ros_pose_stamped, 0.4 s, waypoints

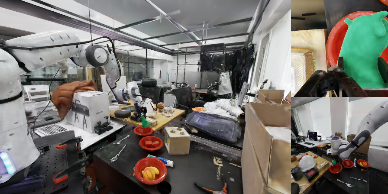R 722 247 152, 25 -16 -96, -96 -19 -21, 52. Camera 179 -564 558, 56 80 -20, 82 -57 0
pose: {position: {x: 0.7215, y: 0.2469, z: 0.1517}, orientation: {x: -0.759, y: 0.634, z: -0.147, w: 0.018}}
gripper: {position: 0.0521}

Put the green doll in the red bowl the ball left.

pose: {position: {x: 0.7181, y: 0.2554, z: 0.1292}, orientation: {x: -0.759, y: 0.636, z: -0.139, w: 0.018}}
gripper: {position: 0.0136}
